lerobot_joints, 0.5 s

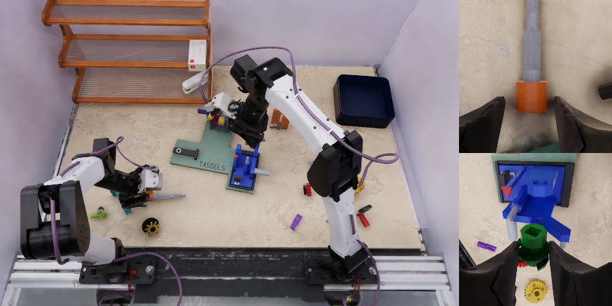R joints 34 123 126 -87 -15 -43, 328 -61 170, -7 27 -96, 97 -19 -13, 32. L joints 7 83 38 -44 38 94, 218 255 23, 7 -61 -79, -100 -7 -4, 54. Camera -154 12 966, 48 -1 -88, 0 -100 1
{"right_j1.pos": 33.7, "right_j2.pos": 123.5, "right_j3.pos": 126.4, "right_j4.pos": -87.0, "right_j5.pos": -14.6, "right_j6.pos": -43.4, "right_grip.pos": 35, "left_j1.pos": 7.2, "left_j2.pos": 83.5, "left_j3.pos": 38.1, "left_j4.pos": -44.2, "left_j5.pos": 37.8, "left_j6.pos": 94.0, "left_grip.pos": 61}

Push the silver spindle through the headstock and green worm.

{"right_j1.pos": 33.7, "right_j2.pos": 123.5, "right_j3.pos": 126.4, "right_j4.pos": -87.0, "right_j5.pos": -14.5, "right_j6.pos": -43.4, "right_grip.pos": 0, "left_j1.pos": 6.1, "left_j2.pos": 83.4, "left_j3.pos": 37.7, "left_j4.pos": -43.5, "left_j5.pos": 38.8, "left_j6.pos": 93.1, "left_grip.pos": 60}
